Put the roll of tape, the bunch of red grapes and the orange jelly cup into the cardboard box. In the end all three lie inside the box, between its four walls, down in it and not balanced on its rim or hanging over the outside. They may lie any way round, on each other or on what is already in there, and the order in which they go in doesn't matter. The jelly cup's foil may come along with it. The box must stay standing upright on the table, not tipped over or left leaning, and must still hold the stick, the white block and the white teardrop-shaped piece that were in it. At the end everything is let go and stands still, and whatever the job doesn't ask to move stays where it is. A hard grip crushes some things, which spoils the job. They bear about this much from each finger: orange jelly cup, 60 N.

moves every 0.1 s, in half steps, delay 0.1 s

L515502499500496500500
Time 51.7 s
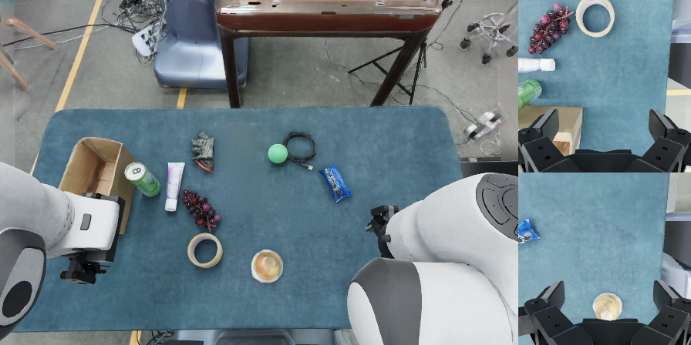C567 R556642270501600501500501400085e554557151 L431640275498600501498501400085e429557155

L529502499500494500500
L565514498500484500500
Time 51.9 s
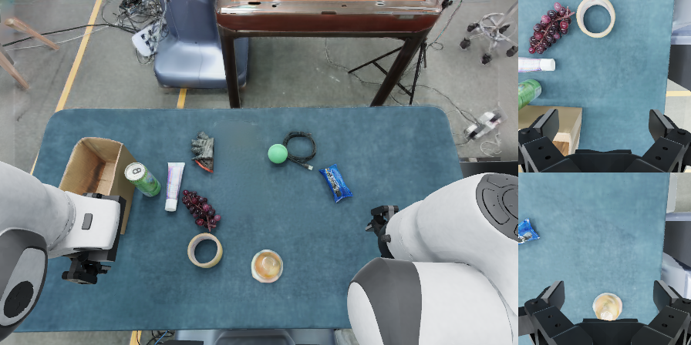C567 R556642270501600501500501400085e554557151 L433640275498600501500501400085e429557155

L589526496500474500500
L608550496500464500500
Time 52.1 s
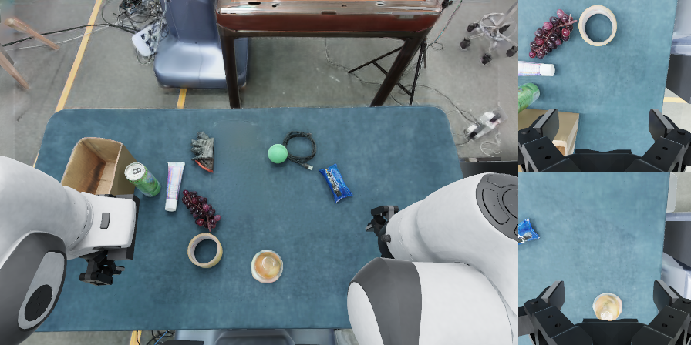C567 R556642270501600501500501400085e554557151 L442642274498600501510501400085e430557156

L613562496500456500500
L607572498499450498500
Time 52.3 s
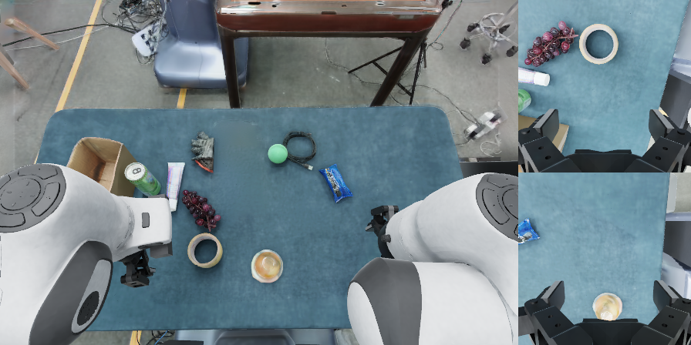C567 R556642270501600501500501400085e554557151 L454649273498600500526501403085e432555159

L604574497499446498500
L599578499500444500500
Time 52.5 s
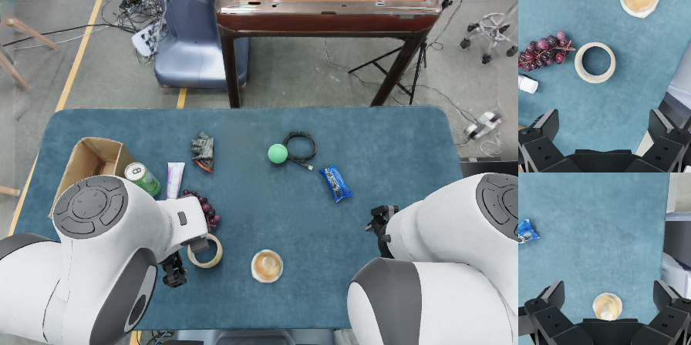C567 R556642270501600501500501400085e554557151 L465656273499600499545500411085e434554164

L598580497502444499500
L599582499502446499500
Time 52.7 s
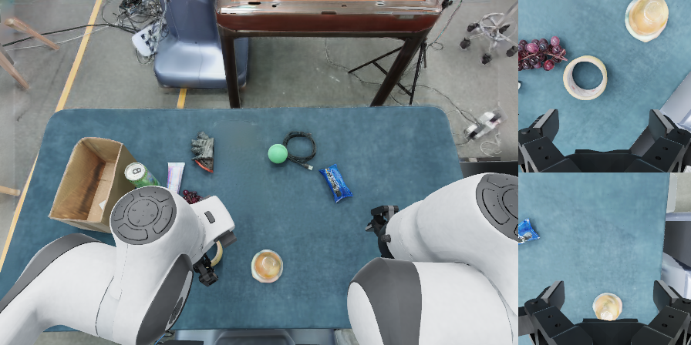C567 R556642270501600501500501400085e554557151 L475665272499600500563500422085e437552171

L596584498500448500500
L597586500500452500500
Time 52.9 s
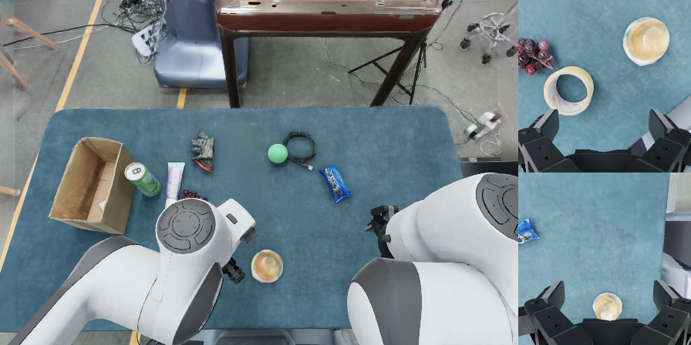C567 R556642270501600501500501400085e554557151 L485673271499600499577500437085e441551180

L597588501502456499500
L589580502502468499500
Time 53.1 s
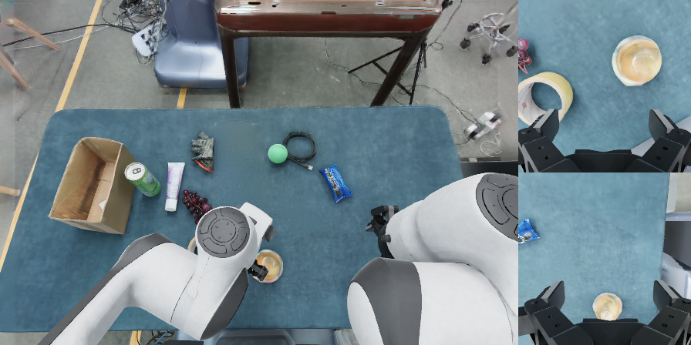C567 R556642270501600501500501400085e554557151 L495682271500600500587500450085e443550192

L582572500500480500500
L556546505500492500500
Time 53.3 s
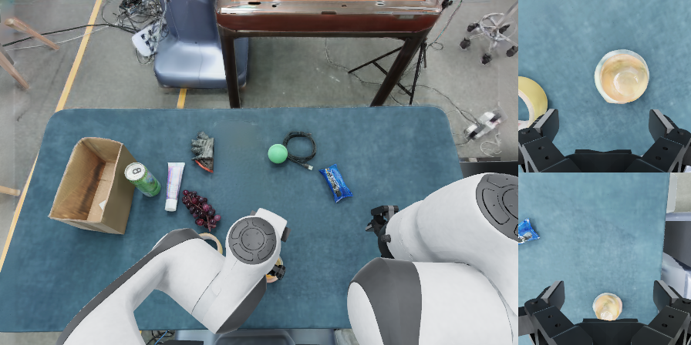C567 R556642270501600501500501400085e554557151 L504690270500600500590500457085e443551205

L535528505
L512508504
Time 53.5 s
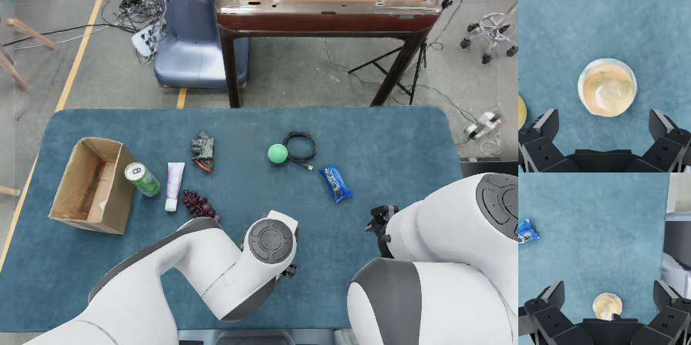C567 R556642270501600501500501400085e554557151 L507693271500600499591500458085e443553213

L504502501
hold
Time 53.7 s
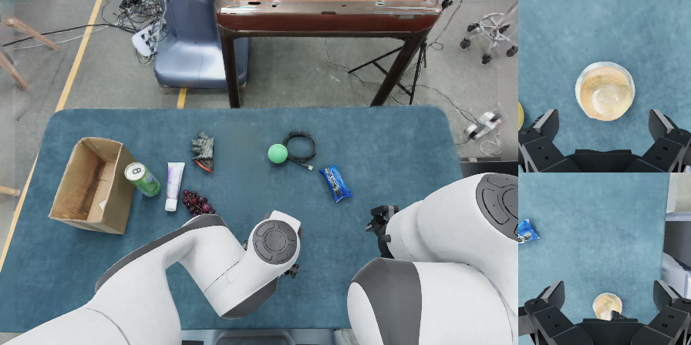C567 R556642270501600501500501400085e554557151 L508694271500600500591500457085e443553214

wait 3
L502514499
L502528499
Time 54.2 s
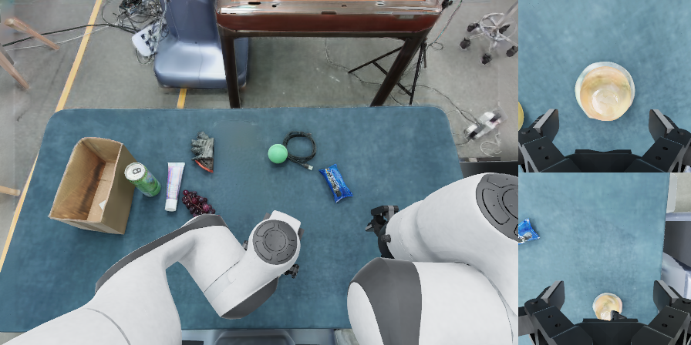C567 R556642270501600501500501400085e554557151 L508694271500600500591500458085e443554215

L503556501
L501572504
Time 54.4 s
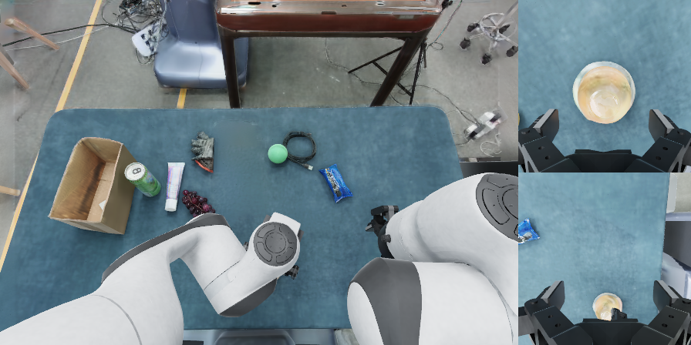C567 R556642270501600501500501400085e554557151 L508699270500600500591500458085e443556221

L503566503
L503550503
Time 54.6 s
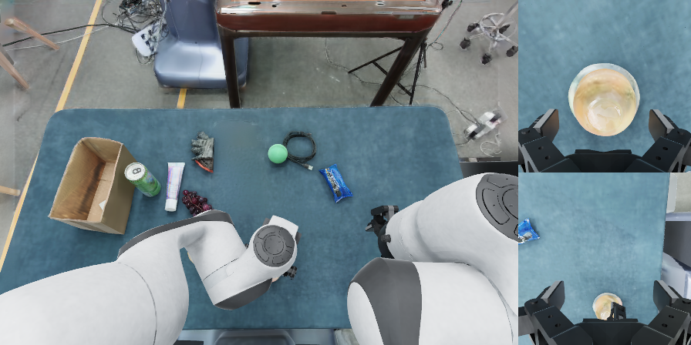C567 R556642270501600501500501400085e554557151 L508708270500600499591499458085e444559228

L502532506
L501532504
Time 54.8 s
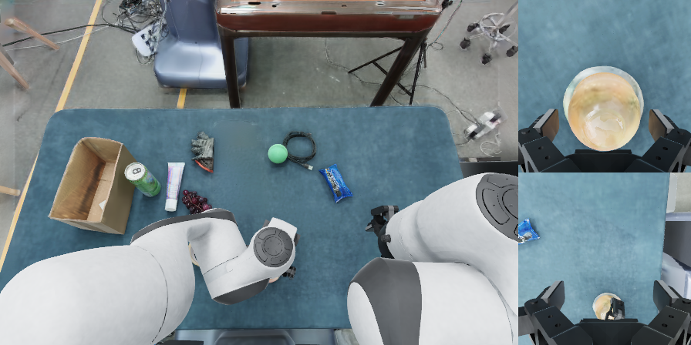C567 R556642270501600501500501400085e554557151 L508711270500600500591500458085e445561232

L501518502500498500460
L501502504500498500460
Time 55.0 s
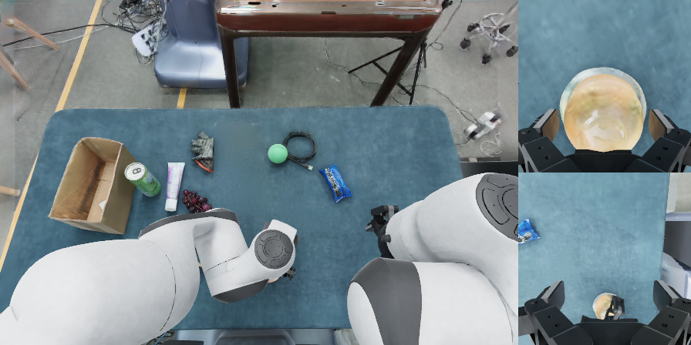C567 R556642270501600501500501400085e554557151 L508714270500600499591500458082e446563234

L501492504502500499460
L500494500500500500460
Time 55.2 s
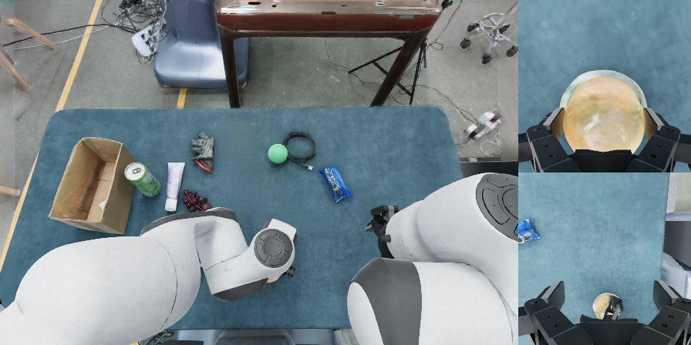C567 R556642270501600501500501400085e554557151 L508713271500600500591500458064e446563234

L499498498500500500460
L499500498500500500460
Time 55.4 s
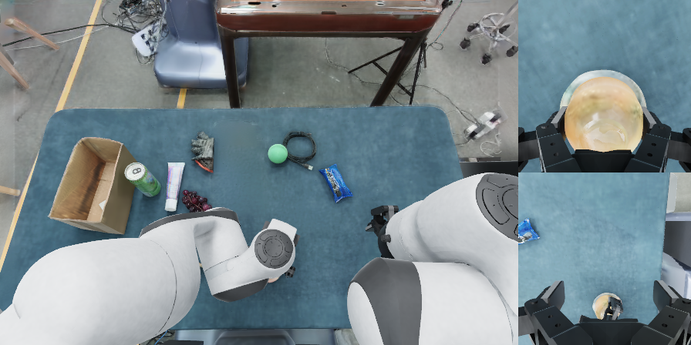C567 R556642270501600501500501400085e554557151 L508713271500600500591500458063e446563234

L499500498500500500460
L499486498500500500460
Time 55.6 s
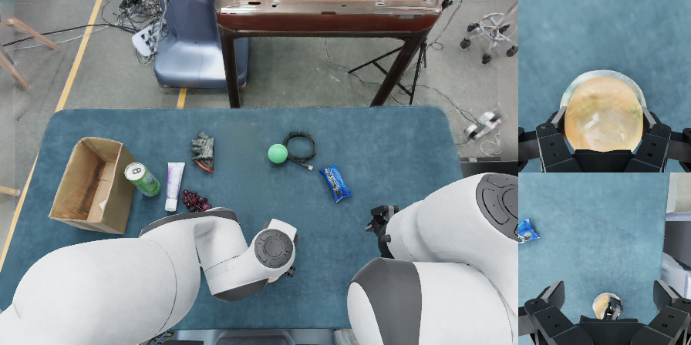C567 R556642270501600501500501400085e554557151 L508713271500600500591500458063e446563234

L499472498
L487436504500496500490
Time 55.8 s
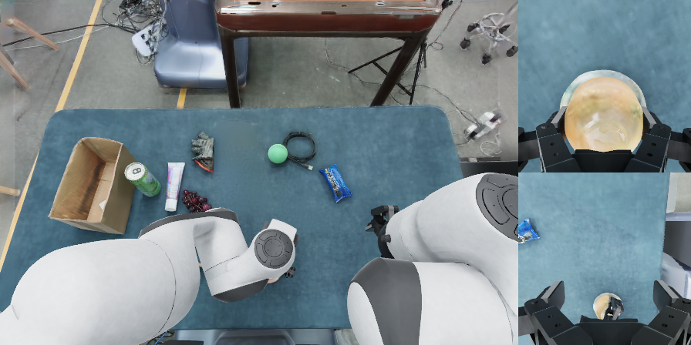C567 R556642270501600501500501400085e554557151 L508711270500600499591500458063e445561231

L478410509501490502490
L445396518501474502490
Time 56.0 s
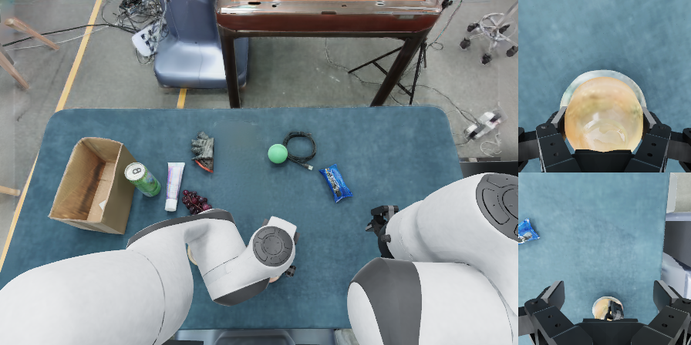C567 R556642270501600501500501400085e554557151 L507705271500600500592500461063e444558226

L427398522501462502490
L404412530501456502490
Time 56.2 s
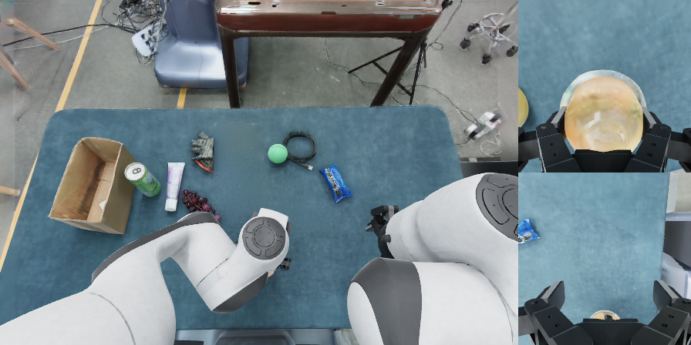C567 R556642270501600501500501400085e554557151 L499692274499600500597501476063e443552209

L401424533499452503490
L398440536499448503490
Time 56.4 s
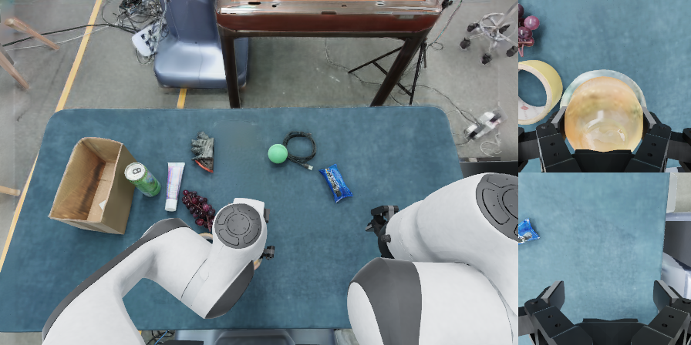C567 R556642270501600501500501400085e554557151 L488684278498600500600502494063e443550197

L393446540499444503490
L391454538501442502490
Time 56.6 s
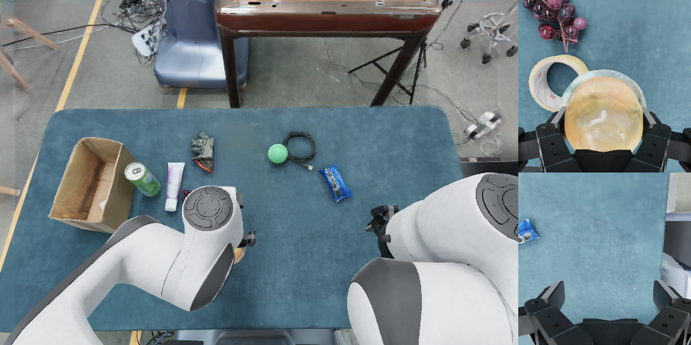C567 R556642270501600501500501400085e554557151 L479680281497600499599503510063e443550192

L392458538499440503490
L392464538499438503490
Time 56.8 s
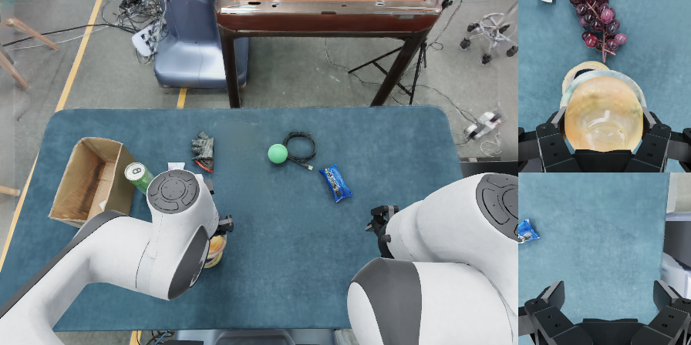C567 R556642270501600501500501400085e554557151 L465674286497600498592504538063e443550189

L391466540499438503490
L389468541499440504490
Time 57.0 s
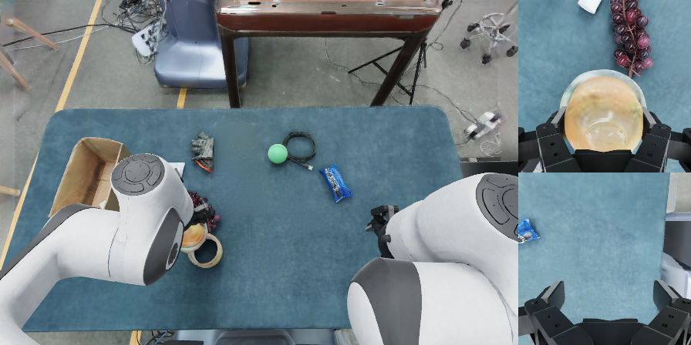C567 R556642270501600501500501400085e554557151 L453671290497600497581504559063e443550189

L387470540497440505490
L388476543497442503490
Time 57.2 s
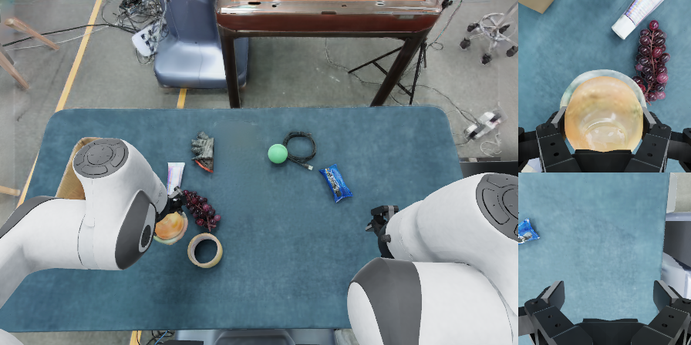C567 R556642270501600501500501400085e554557151 L441668294496600495565506576063e442550191

L387480546496444501490
L382484545496446501490
